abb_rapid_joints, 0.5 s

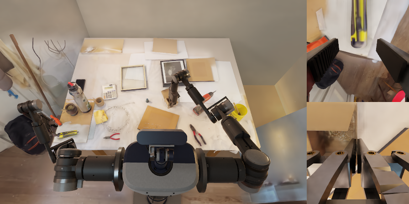R joints -31 95 52 -48 30 100 99, 570 -103 39, 0 0 -100, -92 -39 0, 2. L joints -106 -60 61 -109 -31 136 90, 320 706 105, 3 -7 -100, -97 -25 -1, 60. Camera -165 15 1293, 52 2 -85, 1 -100 -1
T_ROB_R: MoveAbsJ [-31.4,95.4,51.5,-48.3,30.2,100.1,99.0], vmax, fine, tool0;
T_ROB_R: g_MoveTo 1.9;
T_ROB_L: MoveAbsJ [-105.8,-59.7,61.0,-109.0,-31.1,135.8,90.4], vmax, fine, tool0;
T_ROB_L: g_MoveTo 59.8;

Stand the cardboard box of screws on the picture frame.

T_ROB_R: MoveAbsJ [-29.6,95.5,51.7,-53.5,31.5,106.1,101.9], vmax, fine, tool0;
T_ROB_R: g_MoveTo 0.0;
T_ROB_L: MoveAbsJ [-105.7,-59.7,61.2,-108.4,-31.2,135.8,90.5], vmax, fine, tool0;
T_ROB_L: g_MoveTo 61.7;
